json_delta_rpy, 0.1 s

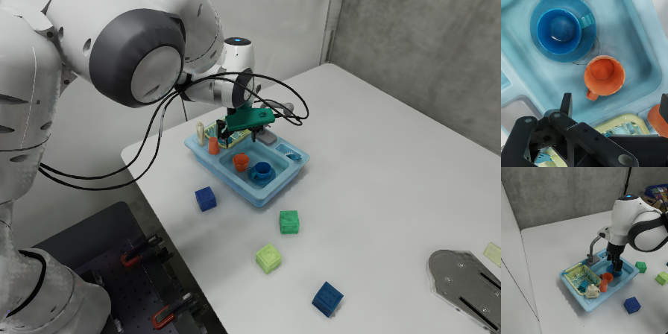R 589 209 167, 0 0 -100, -93 36 0, 87. Camera 191 -363 828, 41 53 -75, 79 -61 0

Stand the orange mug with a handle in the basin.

{"arm": {"position": {"x": 0.0, "y": 0.4, "z": -0.3}, "grip": 1.00}}
